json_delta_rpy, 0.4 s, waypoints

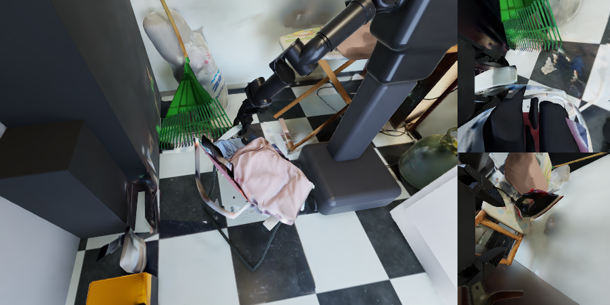R 265 -549 193, 72 38 -58, 49 -87 3, 94. L 94 673 -343, 8 30 -95, -94 -30 -18, 52. Camera -780 856 651, 59 -8 -81, -16 -99 -1

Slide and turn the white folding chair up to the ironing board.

{"left": {"position": {"x": 31.2, "y": -4.3, "z": 6.9}, "rotation": {"roll": 0.5, "pitch": -1.5, "yaw": -1.4}, "grip": 0.07}}
